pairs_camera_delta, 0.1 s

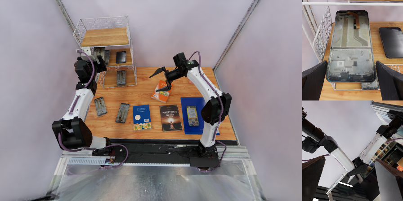R 23 -103 717, -87 29 41, 39 91 17, 83. L -343 -244 757, -9 -83 55, 100 -9 3, 76. Camera 864, -1 -51 -86

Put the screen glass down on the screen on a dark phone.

R: position x=+0 y=+0 z=+0 grip=+1 | L: position x=-1 y=-6 z=+13 rotation rx=-1.5 ry=+0.1 rz=+0.1 grip=-14
